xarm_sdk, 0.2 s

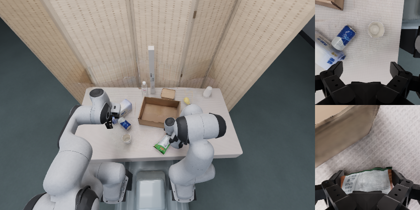R 335 -191 10, 7 -13 -99, -66 -75 6, 85. L 330 251 310, 0 2 -100, -100 -1 0, 85. Camera -103 -47 1197, 54 -2 -84, -1 -100 1
right.set_servo_cartesian([334.6, -190.8, 10.4, 176.8, -7.8, -41.0])
right.set_gripper_position(850)
left.set_servo_cartesian([330.2, 251.0, 310.3, 179.7, 1.0, -89.5])
left.set_gripper_position(849)

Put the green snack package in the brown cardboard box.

right.set_servo_cartesian([335.8, -189.4, 11.6, 176.9, -7.8, -40.5])
right.set_gripper_position(790)
